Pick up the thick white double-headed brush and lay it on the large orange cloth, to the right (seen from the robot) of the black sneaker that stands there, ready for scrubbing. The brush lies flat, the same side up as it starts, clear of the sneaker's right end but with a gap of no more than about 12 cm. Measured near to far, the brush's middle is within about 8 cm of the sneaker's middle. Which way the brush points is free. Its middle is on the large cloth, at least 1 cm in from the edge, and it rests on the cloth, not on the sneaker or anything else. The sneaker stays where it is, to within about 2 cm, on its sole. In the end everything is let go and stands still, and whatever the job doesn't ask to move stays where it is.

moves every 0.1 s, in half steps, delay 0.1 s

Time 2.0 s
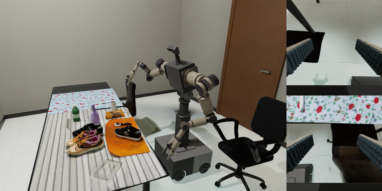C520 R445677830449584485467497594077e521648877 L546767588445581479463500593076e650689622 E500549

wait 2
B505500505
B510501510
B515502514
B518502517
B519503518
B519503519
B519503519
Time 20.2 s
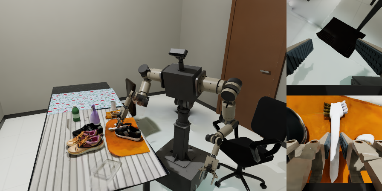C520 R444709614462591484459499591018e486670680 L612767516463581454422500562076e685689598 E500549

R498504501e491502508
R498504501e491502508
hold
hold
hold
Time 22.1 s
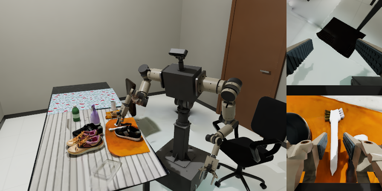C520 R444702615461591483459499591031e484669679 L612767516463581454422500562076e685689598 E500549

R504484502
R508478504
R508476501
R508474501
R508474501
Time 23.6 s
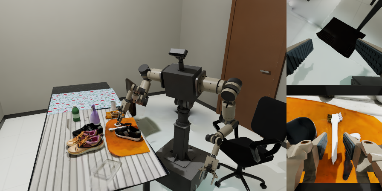C520 R447694616461591483459499591031e484666675 L612767516463581454422500562076e685689598 E500549

hold
hold
hold
hold
hold
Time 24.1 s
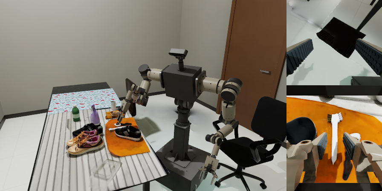C520 R447694616461591483459499591031e484666675 L612767516463581454422500562076e685689598 E500549

done
